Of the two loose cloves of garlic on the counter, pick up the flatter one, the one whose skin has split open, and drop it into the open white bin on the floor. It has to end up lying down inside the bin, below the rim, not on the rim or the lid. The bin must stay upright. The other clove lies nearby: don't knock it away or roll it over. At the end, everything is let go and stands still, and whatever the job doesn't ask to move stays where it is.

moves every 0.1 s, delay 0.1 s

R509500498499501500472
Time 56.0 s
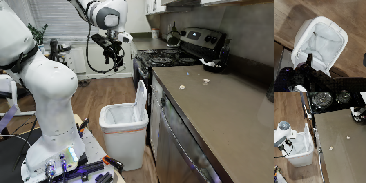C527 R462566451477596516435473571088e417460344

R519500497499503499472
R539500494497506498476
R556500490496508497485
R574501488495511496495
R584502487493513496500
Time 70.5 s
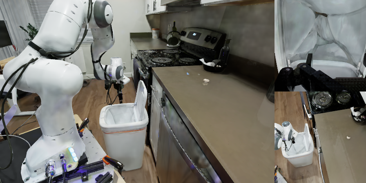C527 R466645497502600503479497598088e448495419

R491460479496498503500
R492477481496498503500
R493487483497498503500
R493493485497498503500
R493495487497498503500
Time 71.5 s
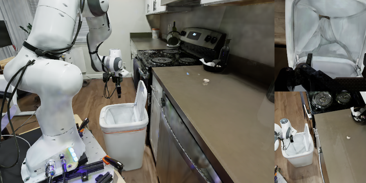C527 R464633492500600501478499598088e446485412

R500498498
hold
R500502501
R500502502
R500502502
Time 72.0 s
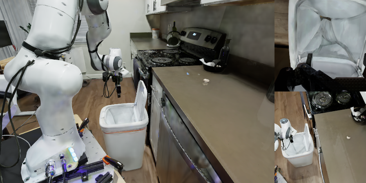C527 R463632491499600500477500597088e446483411

R500502502
R500502502
R500502502
R500502502
R500502502
R500502502
R500502502
R500502502
R500502502
R501501502
R501501503
R501500503
R501500503
R500500502
hold
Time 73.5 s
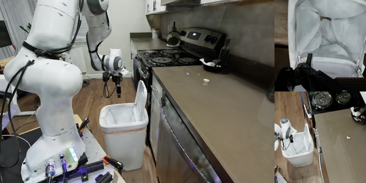C527 R464632491499600500477500597088e446484411

hold
hold
hold
hold
hold
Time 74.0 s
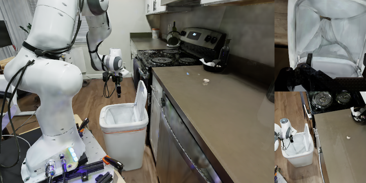C527 R463632491499600500477500597088e446484411

hold
hold
hold
hold
hold
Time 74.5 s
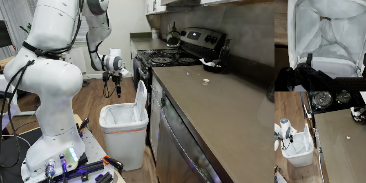C527 R463632491499600500477500597088e446484411

hold
hold
hold
hold
hold
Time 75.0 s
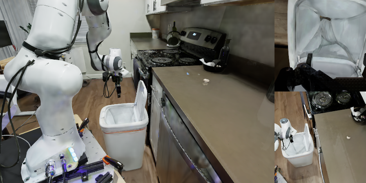C527 R463632491499600500477500597088e446484411

done
